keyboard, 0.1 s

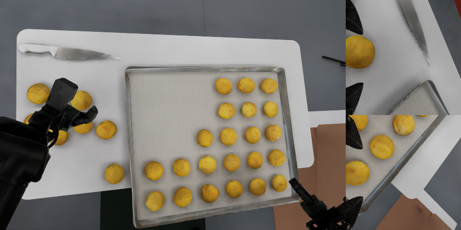R 659 733 -168, 35 87 36, 72 0 -69, 83. L -129 799 142, 27 83 49, 88 0 -47, 83. Camera 857, 22 97 12, 97 -23 0

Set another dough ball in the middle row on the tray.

L> a2 x1
